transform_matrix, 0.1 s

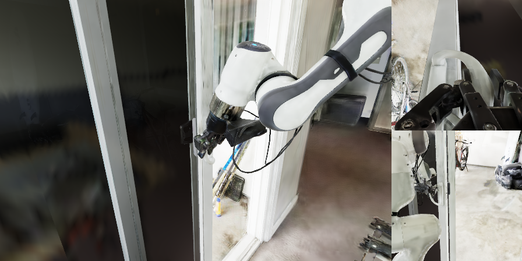R 612 323 256, 44 1 -90, -2 100 0, 26. Camera 207 695 539, 72 -60 -35, -64 -77 -2
matrix: -0.896 -0.020 0.444 0.612 -0.017 1.000 0.011 0.323 -0.444 0.002 -0.896 0.256; gripper: 0.026

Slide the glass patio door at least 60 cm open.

matrix: -0.887 -0.014 0.461 0.605 0.008 0.999 0.047 0.411 -0.462 0.046 -0.886 0.256; gripper: 0.000
